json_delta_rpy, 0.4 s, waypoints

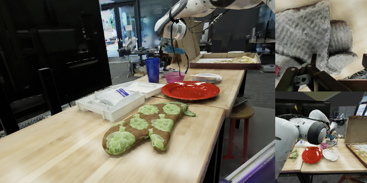R 782 -106 46, 20 21 -96, 0 98 22, 80. Camera -62 564 284, 82 -47 -33, -52 -85 -9

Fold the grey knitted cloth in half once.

{"arm": {"position": {"x": 3.3, "y": 0.3, "z": -15.1}, "rotation": {"roll": 0.0, "pitch": -0.3, "yaw": 0.2}}}
